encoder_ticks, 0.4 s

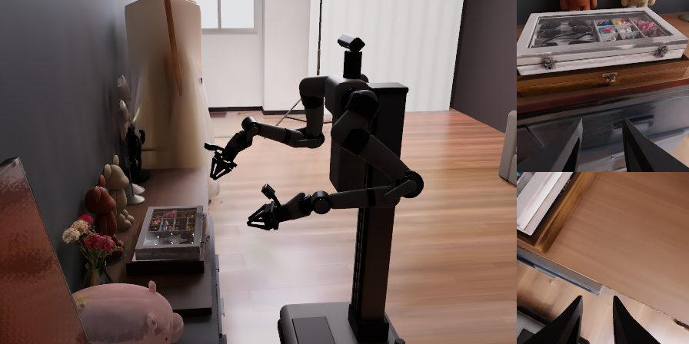R joints 10 32 -2 -134 15 70 -16, 515 -182 147, 59 27 -76, 41 -91 0, 25. L joints 54 32 5 -144 10 11 -4, 395 173 114, 93 -20 -32, -21 -98 0, 34. Torso joints 628. Base. Camera 517 1711 853, -9 -94 -34, -100 9 0
2158,2408,2028,522,2219,2840,1868,25,2662,2415,2110,412,2167,2176,2002,34,628,0,0,2048

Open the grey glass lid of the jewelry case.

2158,2408,2028,522,2219,2840,1868,25,2662,2415,2110,412,2167,2176,2002,35,628,19,8,2048
